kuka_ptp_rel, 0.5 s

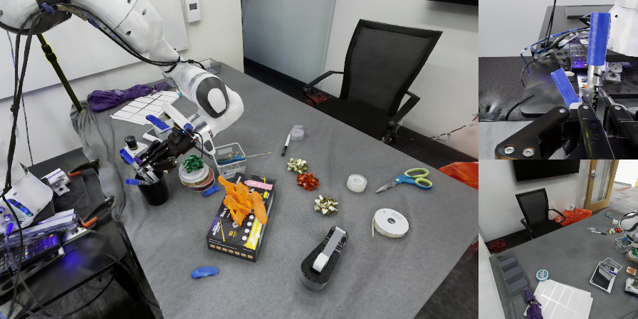R joints -24 45 8 -100 -19 70 -4, 309 -168 147, -97 2 -26, 3 100 -4, 12. Camera 255 -751 616, 41 63 -66, 81 -59 -5

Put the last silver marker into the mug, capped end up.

PTP_REL {A1 0.10, A2 -0.14, A3 0.02, A4 -0.21, A5 -0.19, A6 0.06, A7 0.02}
GRIP(29.0)
